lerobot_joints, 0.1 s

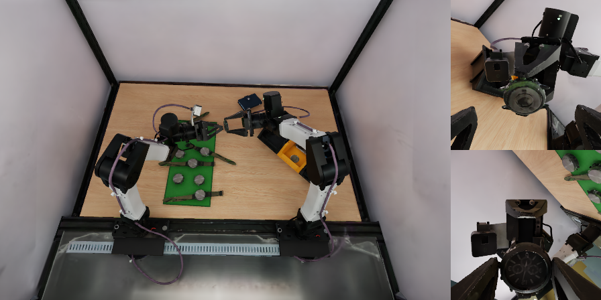R joints 19 106 69 0 -70 100, 352 -14 201, -6 98 -21, -71 -18 -68, 47. L joints -20 101 41 60 55 -49, 339 28 204, 25 -97 -1, -64 -17 75, 88. Camera -203 19 972, 50 -2 -87, 1 -100 3
{"right_j1.pos": 19.0, "right_j2.pos": 106.3, "right_j3.pos": 69.0, "right_j4.pos": -0.3, "right_j5.pos": -70.3, "right_j6.pos": 100.4, "right_grip.pos": 50, "left_j1.pos": -20.2, "left_j2.pos": 100.8, "left_j3.pos": 40.8, "left_j4.pos": 59.7, "left_j5.pos": 54.5, "left_j6.pos": -49.2, "left_grip.pos": 94}

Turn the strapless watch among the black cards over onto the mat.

{"right_j1.pos": 19.0, "right_j2.pos": 106.3, "right_j3.pos": 69.0, "right_j4.pos": -0.3, "right_j5.pos": -70.2, "right_j6.pos": 100.4, "right_grip.pos": 39, "left_j1.pos": -22.9, "left_j2.pos": 102.1, "left_j3.pos": 42.6, "left_j4.pos": 58.6, "left_j5.pos": 51.1, "left_j6.pos": -49.3, "left_grip.pos": 94}
